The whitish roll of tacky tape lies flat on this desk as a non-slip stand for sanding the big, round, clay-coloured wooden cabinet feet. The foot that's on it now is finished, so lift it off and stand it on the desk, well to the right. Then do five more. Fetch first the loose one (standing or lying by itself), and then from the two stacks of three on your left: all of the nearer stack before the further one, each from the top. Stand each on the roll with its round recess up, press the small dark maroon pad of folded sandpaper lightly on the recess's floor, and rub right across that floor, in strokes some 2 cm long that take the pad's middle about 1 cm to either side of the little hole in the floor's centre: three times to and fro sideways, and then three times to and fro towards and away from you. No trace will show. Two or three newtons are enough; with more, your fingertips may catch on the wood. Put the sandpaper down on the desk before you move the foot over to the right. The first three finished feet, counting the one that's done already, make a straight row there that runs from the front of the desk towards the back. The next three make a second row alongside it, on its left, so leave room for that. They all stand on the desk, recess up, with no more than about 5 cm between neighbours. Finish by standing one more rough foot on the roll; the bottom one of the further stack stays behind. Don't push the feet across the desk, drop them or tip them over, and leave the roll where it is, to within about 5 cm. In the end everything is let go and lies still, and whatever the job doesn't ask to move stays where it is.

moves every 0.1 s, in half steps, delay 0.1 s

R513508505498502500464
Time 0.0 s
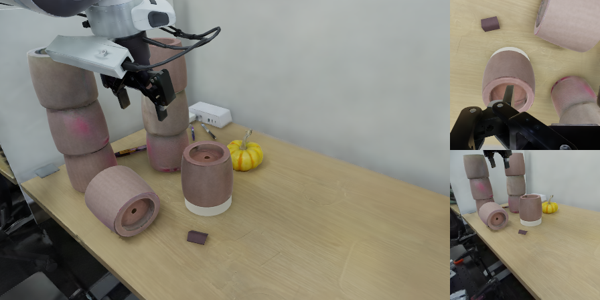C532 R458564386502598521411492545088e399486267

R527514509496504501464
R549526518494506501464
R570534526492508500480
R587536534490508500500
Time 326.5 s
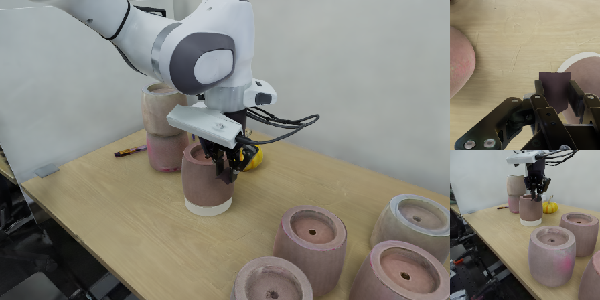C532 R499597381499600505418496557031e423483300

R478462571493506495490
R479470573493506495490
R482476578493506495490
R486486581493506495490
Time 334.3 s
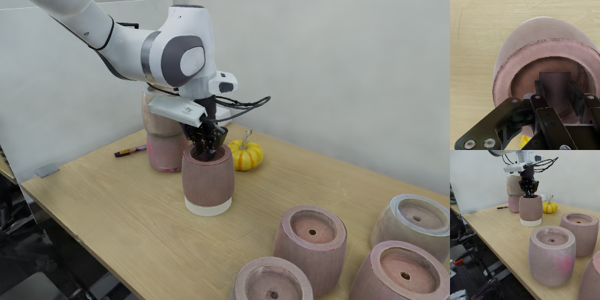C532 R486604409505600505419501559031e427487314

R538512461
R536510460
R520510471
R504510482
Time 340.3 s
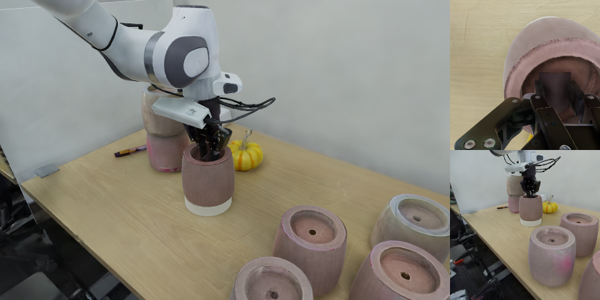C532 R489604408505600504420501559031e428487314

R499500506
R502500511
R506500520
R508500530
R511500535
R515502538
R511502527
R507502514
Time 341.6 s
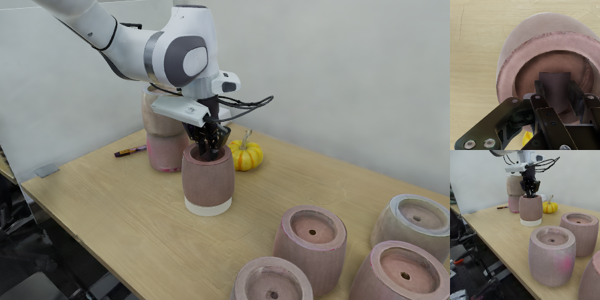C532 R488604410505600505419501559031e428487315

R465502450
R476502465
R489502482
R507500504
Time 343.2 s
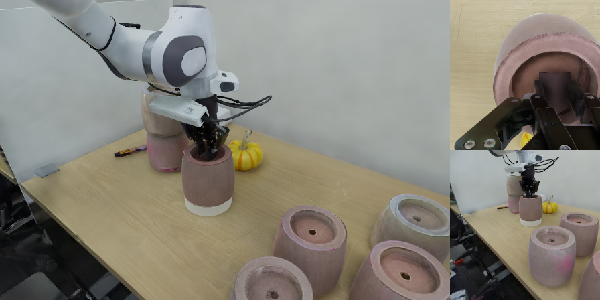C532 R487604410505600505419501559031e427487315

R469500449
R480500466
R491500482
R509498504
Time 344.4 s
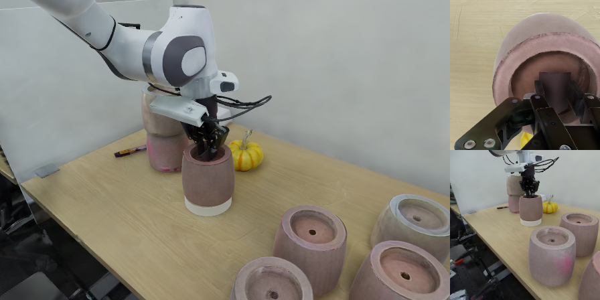C532 R487604411505600505419501559031e428487315

R496504479
R486504467
R475504452
R472504447
R470504445
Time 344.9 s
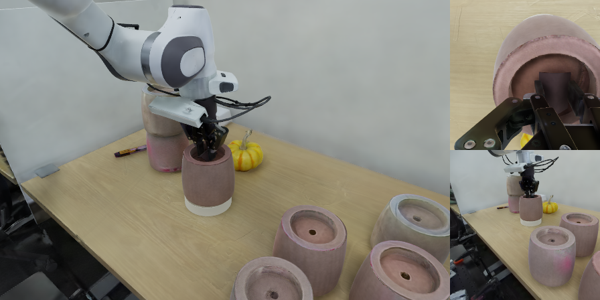C532 R486604409505600505419501559031e427487314

R481502462
R492502478
R506502501
R517502516
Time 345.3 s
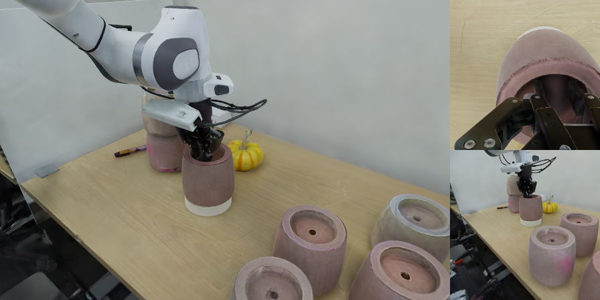C532 R484604406505600505419501559031e425486311

R519504518
R526504525
R528504532
R531504537
R533506537
R532506533
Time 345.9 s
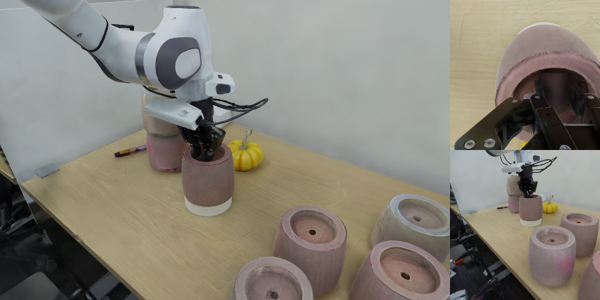C532 R485604407505600505419501559031e426486312

R532504533
R532504533
R531504529
R526504524
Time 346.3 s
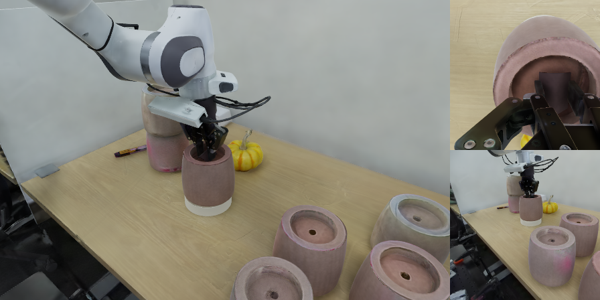C532 R487604410505600505419501559031e427487314

R525502519
R521502516
R522502514
R500500500500500500490
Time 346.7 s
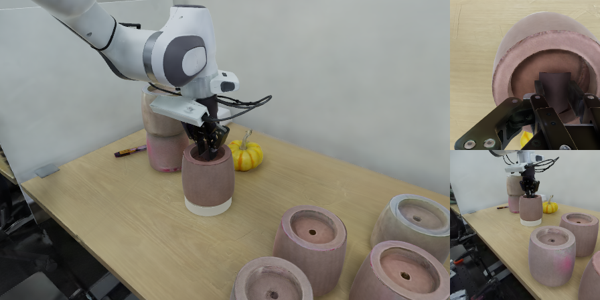C532 R487604411505600505419501559031e428487315

R500500500
hold
hold
hold
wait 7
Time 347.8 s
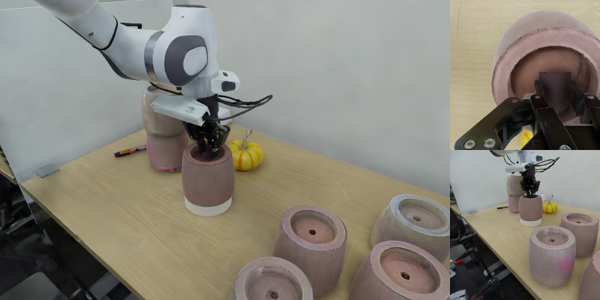C532 R488604411505600505419501559031e428488316

hold
hold
hold
hold
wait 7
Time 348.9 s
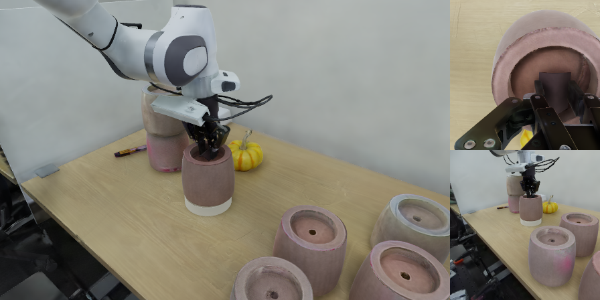C532 R488604411505600505419501559031e428488316

hold
hold
hold
hold
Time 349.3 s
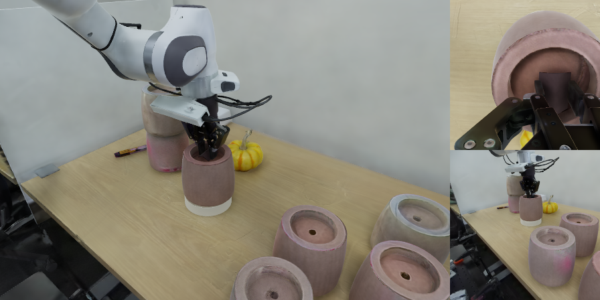C532 R487604411505600505419501559031e428487315

R497496495
R496494491
R492486488
R492478488
R494460491
R497444495
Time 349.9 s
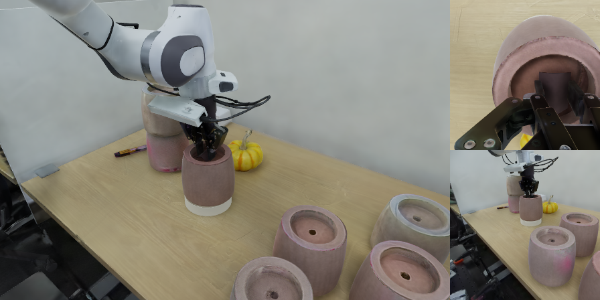C532 R486603410505600505419501559031e427487314

R510434480
R522428464498500502490
R534444443
R543460427497498504490
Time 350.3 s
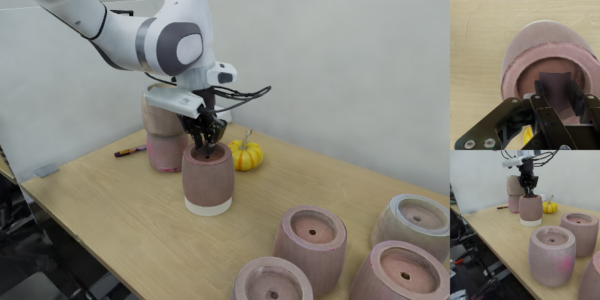C532 R486598407505600505419501559031e425486310

R549480420497498504490
R547490416497496505490
R545496419497496505490
R542498421499496506490
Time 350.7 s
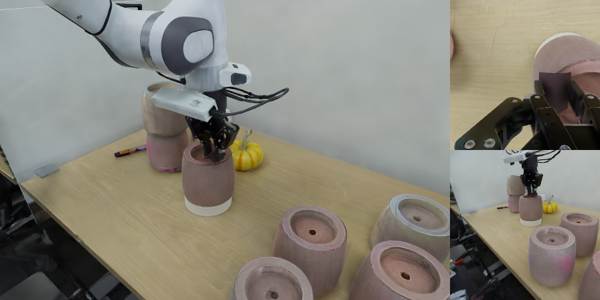C532 R493595394504600502420502560031e423484305

R540502424499496506490
R540506424499496504490
R538518432499496504490
R537528438501496504490
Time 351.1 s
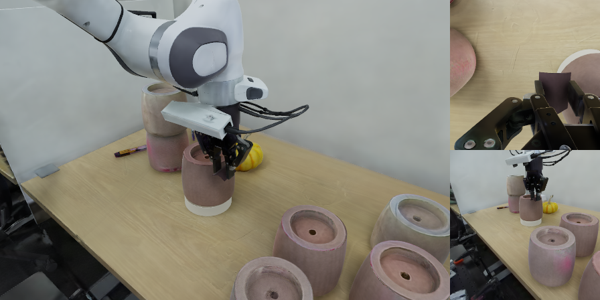C532 R498598383502600499421502561031e423484302

R536544450502494502490
R534556462502494502490
R531568478
R528580491502496502490
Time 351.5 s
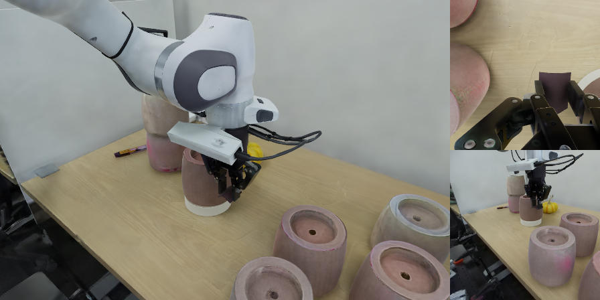C532 R501606372500600497420501560031e425484301

R528588504
R528594512499496504490
R529596516
R529590518499496504490
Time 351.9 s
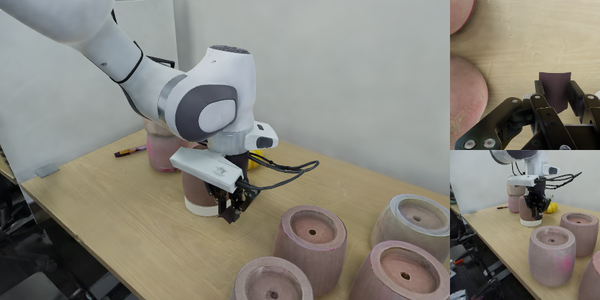C532 R501618369498600496420501560031e429485306

R529568518
R529558520
R531546520
R530538522502496500490
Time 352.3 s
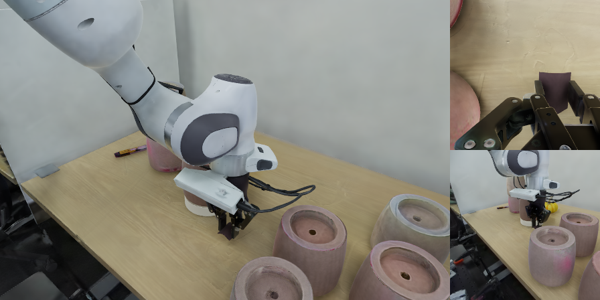C532 R501629368497600495420501561031e434488312

R530530522
R530526522
R532524525
R531524527
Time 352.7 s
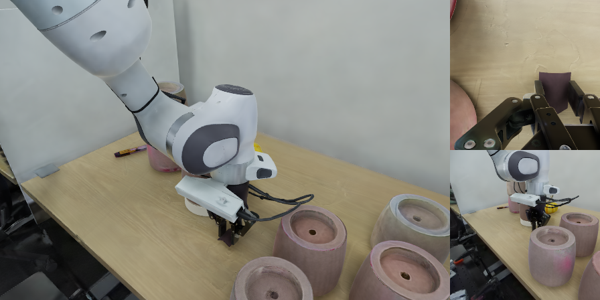C532 R500633368496600494420501561031e436489314

R531524527
R529520526
R529522526
R529522526
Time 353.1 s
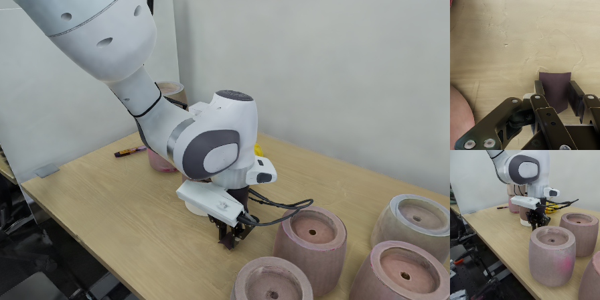C532 R501636368496600494421501561031e438490316

R529518526
R529514526
R529508526
R529506526
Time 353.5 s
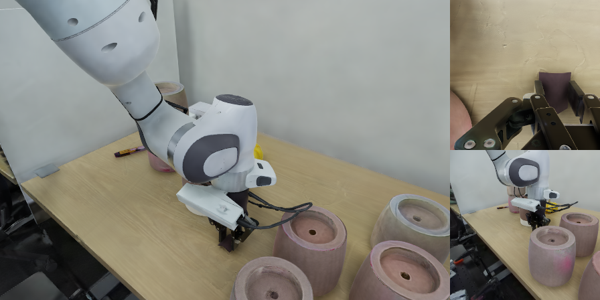C532 R501638368496600494420500561031e439491317

R528504522
R522504514
R513504507
R504502499
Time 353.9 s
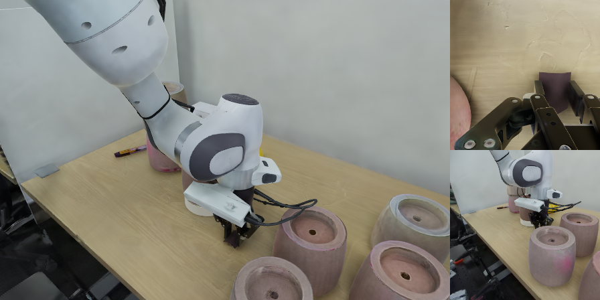C532 R504638371497600496419500559031e441493319

R501498496
R499496494
R497494495
R497494495
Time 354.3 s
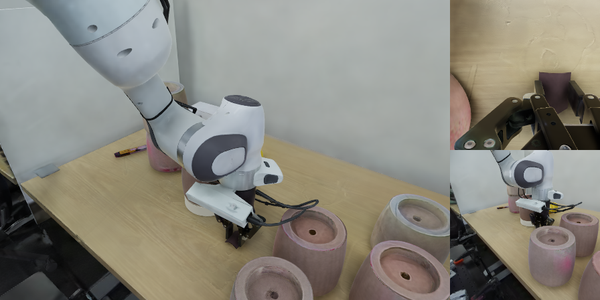C532 R505639372497600495419500559031e441493320

R496494497
R496494497
R495494497
R495494497
R495494497
R495494497
R495494497
R495496497
R495498497
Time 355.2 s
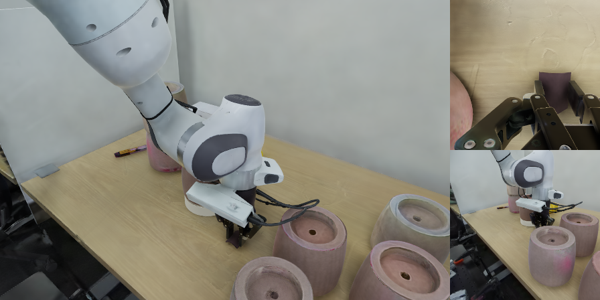C532 R505639371497600496419500559031e441493320

R496500497
hold
hold
hold
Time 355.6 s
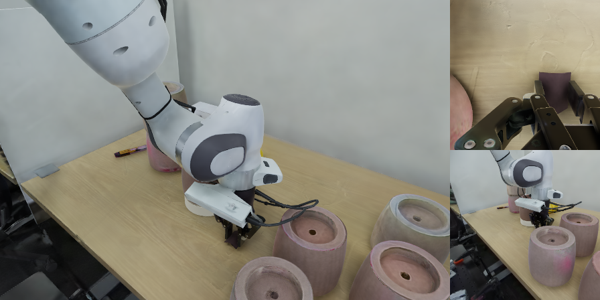C532 R504638371497600496419500559031e441493319

hold
R502500502500500500514
R502502502500500500506
R502500502500500500515
R502500502500500500512
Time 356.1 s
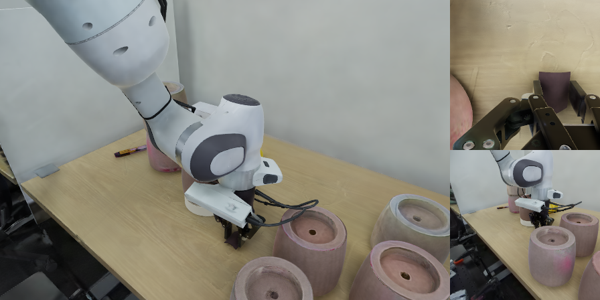C532 R504638371497600496419500559036e441493319

R502484502500500500508
R502466502
R502440500
R498418500
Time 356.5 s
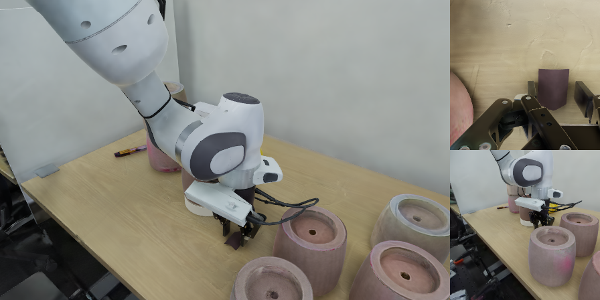C532 R505637371497600496419500559046e440492318

R498402498
R499396496500500498500
R501396496
R502400492
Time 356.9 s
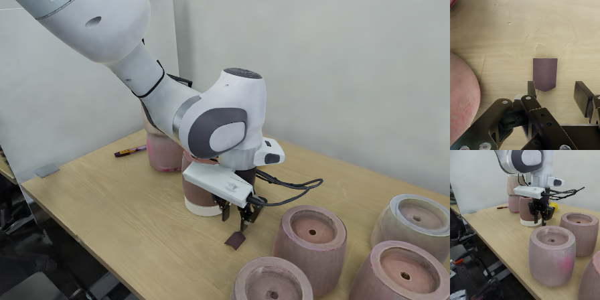C532 R504624372496600498419498559046e434488312

R501404496496500497530
R504406501495500497530
R504410513495500495530
R504412523493502495517
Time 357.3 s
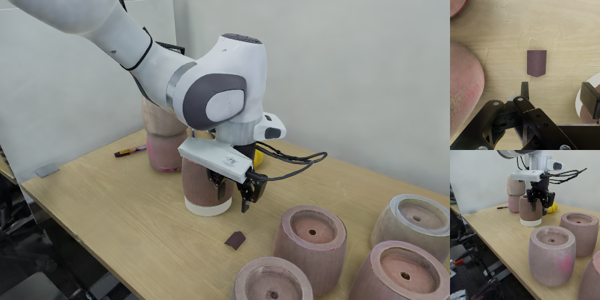C532 R503612373496600500419497559059e429485305

R500424539493502495500
R498432553493504495500
R497448567493504495500
R495462575493506495500
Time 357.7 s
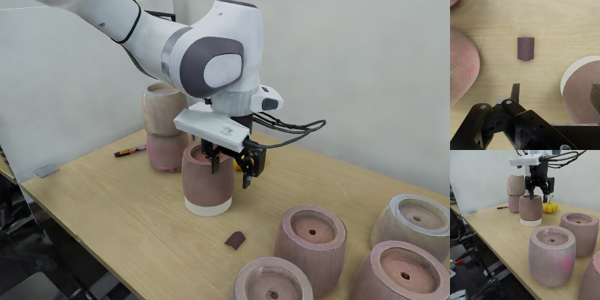C532 R502600378496600502418496557076e425484302

R496476581493506495500
R497488585491506494500
R506500562491506496500
R511516559491506496500
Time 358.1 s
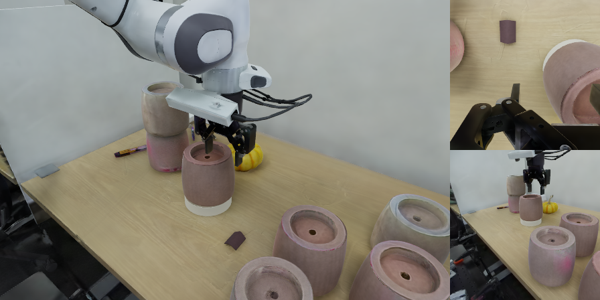C532 R497593391498600504418496557076e425484304

R514526554491506496500
R514528554491506496500
R516534544491506496500
R518538534493506496500
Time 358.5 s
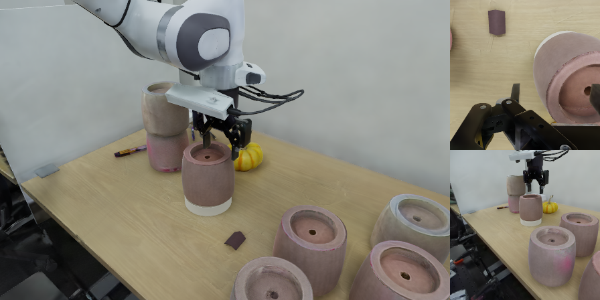C532 R496595397498600503418497557076e427485308

R520540522493506495500
R523538517495506495500
R521534516495506495500
R519526516495506495500
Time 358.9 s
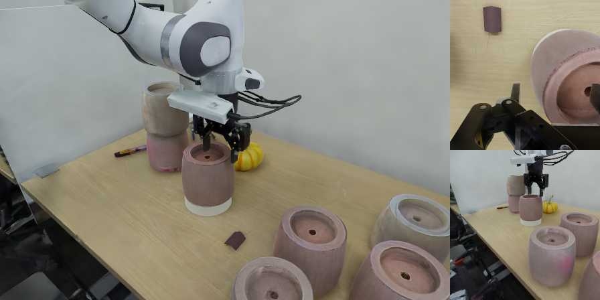C532 R496598399497600502418497557076e428486311

R520526514495506495500
R519528516497506493500
R519530516497506493500
R518528514497506495500
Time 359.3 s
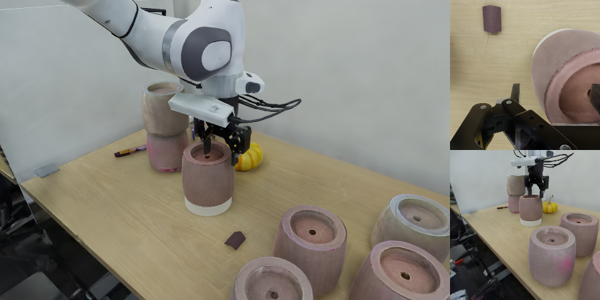C532 R496600399497600501418497557076e429487312

R514524511495506495500
R514520511495506495500
R514516511497506495500
R514514511497506495500
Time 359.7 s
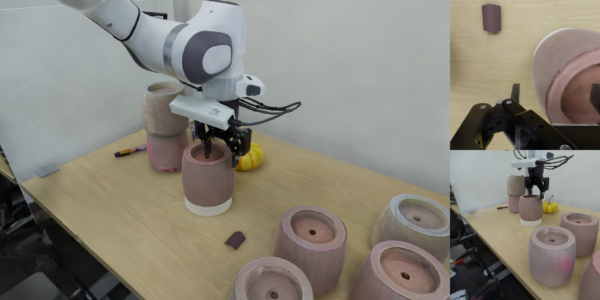C532 R496602399497600501418497557076e430487313

R514514511497506495500
R515514509497506495500
R515510507497504495500
R513506505
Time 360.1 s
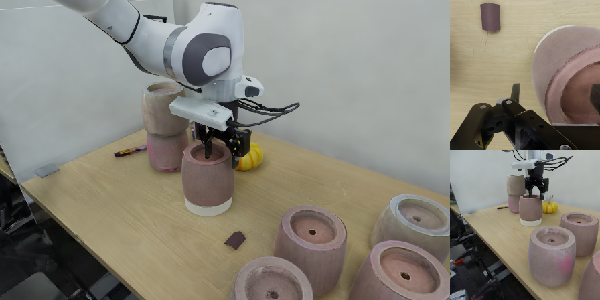C532 R497603400499600501419499559076e430488314

R510500502
R506496499
R503494496
R499496496
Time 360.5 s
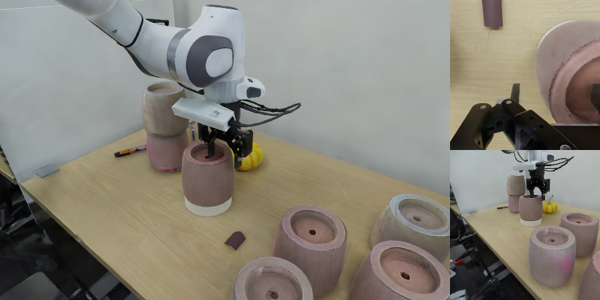C532 R498604401500600500420500559076e431488316

R497498495
R495498497
R495498497
R495498497
R497498495
R497498495
R497498495
R497498495
R497498495
R497498495
R497498495
R497498495
R497498495
R497498495
R498496498500494500488
R498496500500486500488
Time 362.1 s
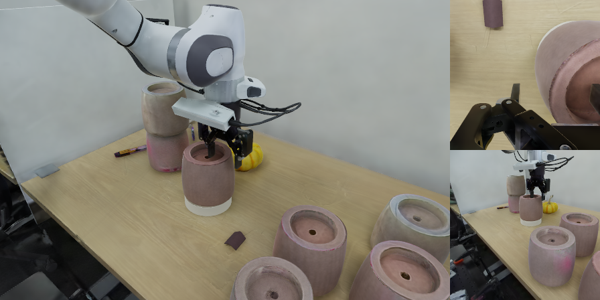C532 R498604401500600500420500559076e431488315

R498498502500486500460
R498500502500488500460
R498500502500492500460
R498502502500494500460
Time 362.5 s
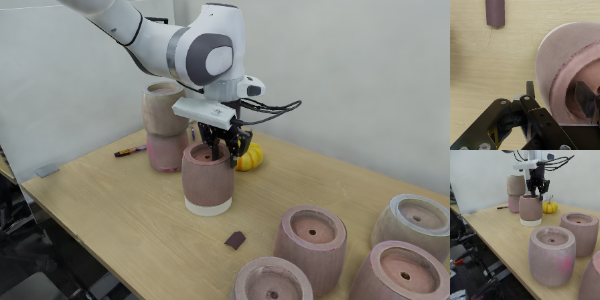C532 R498603401500600499418500557041e431488315

R498502502500494500467
R500502500500496500476
R502502500500496502479
R502502500500496502479
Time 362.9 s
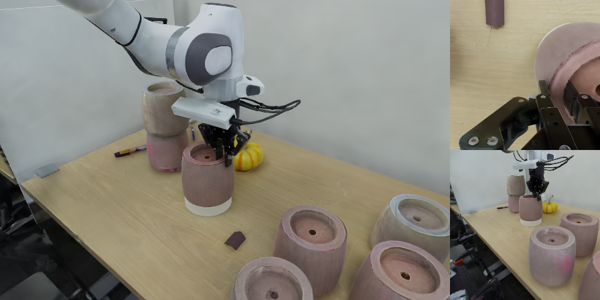C532 R498603401500600499417501556022e431488315

R502492500500496502479
R502482500
R502468500
R502454500
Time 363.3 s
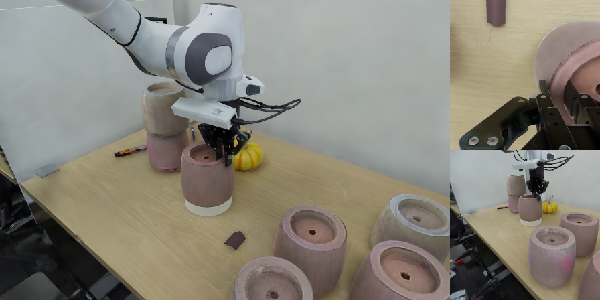C532 R498603401500600499416501554021e431488315

R502454500
R505456505
R508458510505502497490
R512460513507504497490
